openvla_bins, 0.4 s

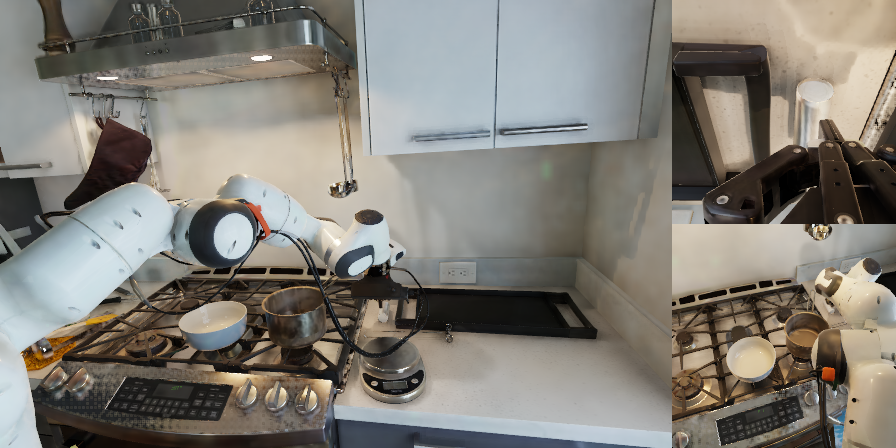R 135 239 1128, 16 75 65, -98 2 22, 0. Camera 587, -8 -96 -25

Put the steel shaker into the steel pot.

129 130 131 129 128 120 130
